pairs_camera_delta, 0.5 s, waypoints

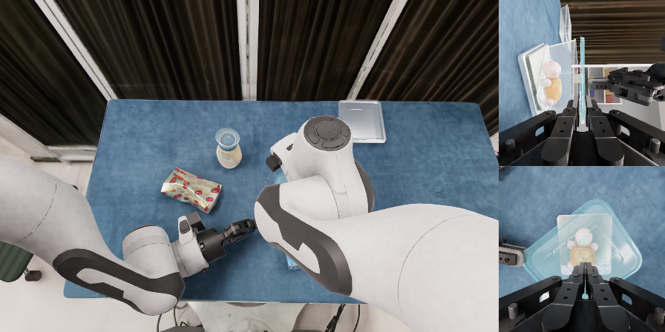R 117 80 772, 1 40 92, 81 -54 23, 2. L 27 136 781, 90 -39 17, 1 -39 -92, 7. Camera 864, -1 -39 -92

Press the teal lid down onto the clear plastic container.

R: position x=-3 y=-2 z=+4 rotation rx=+0.7 ry=+0.5 rz=+0.3 grip=-1 | L: position x=+6 y=+1 z=+9 rotation rx=-0.4 ry=+0.3 rz=+0.8 grip=-7
